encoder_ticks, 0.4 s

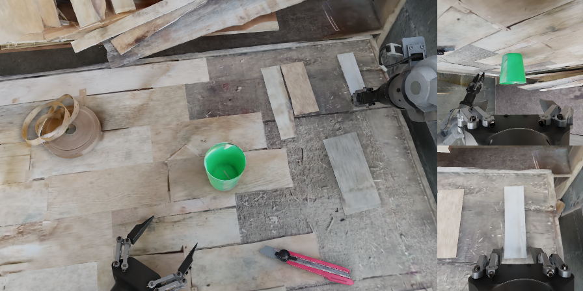R joints -138 -50 64 76 130 -21 7, 642 -333 8, 45 5 -89, 11 -99 0, 48. L joints 68 -10 28 -136 144 18 30, 331 96 131, 79 -56 -26, 58 82 0, 89. Camera 156 31 857, 42 -3 -91, -6 -100 0
483,1483,2779,2912,3527,1806,2126,48,2826,1936,2365,504,3687,2257,2391,89

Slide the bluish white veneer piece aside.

479,1481,2781,2908,3528,1809,2124,47,2826,1936,2365,504,3687,2257,2391,90
